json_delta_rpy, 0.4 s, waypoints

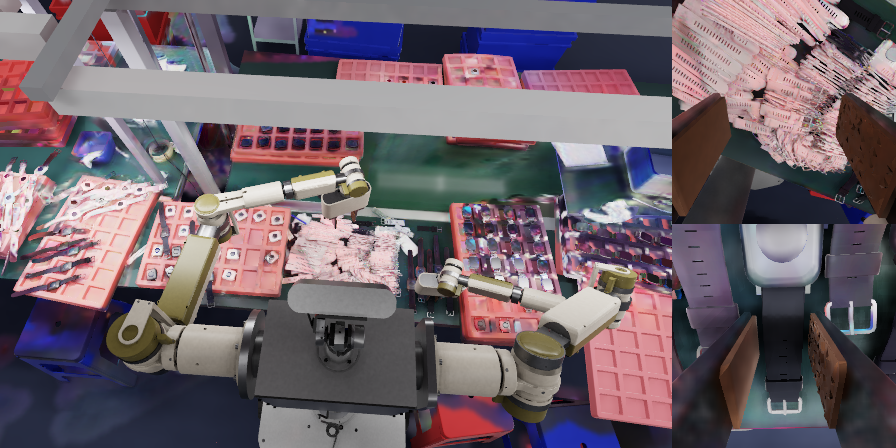R 322 -319 19, 0 0 -100, -2 -100 0, 28. L 495 9 229, -1 2 -100, 44 -90 -2, 59. Camera -128 2 1357, 47 2 -88, 7 -100 1

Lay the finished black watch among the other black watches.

{"right": {"position": {"x": -0.3, "y": 0.0, "z": 0.0}, "rotation": {"roll": 0.4, "pitch": 0.0, "yaw": 0.8}, "grip": 0.41}, "left": {"position": {"x": 0.0, "y": 0.0, "z": 0.1}, "rotation": {"roll": 0.0, "pitch": 0.0, "yaw": -0.4}}}
